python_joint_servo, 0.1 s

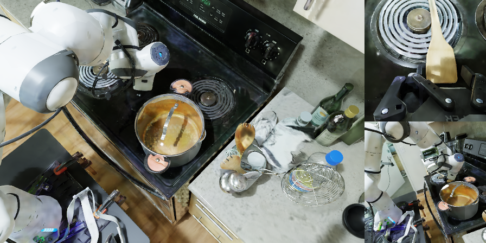R joints -5 37 15 -115 48 143 53, 573 192 20, -2 59 -81, 100 3 0, 75. Camera 208 -416 936, 34 29 -89, 66 -75 1
arm.servo_j([-0.083, 0.638, 0.254, -2.008, 0.846, 2.501, 0.926])
arm.gripper.move(0.075)

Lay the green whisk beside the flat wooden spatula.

arm.servo_j([-0.085, 0.627, 0.251, -2.013, 0.845, 2.501, 0.925])
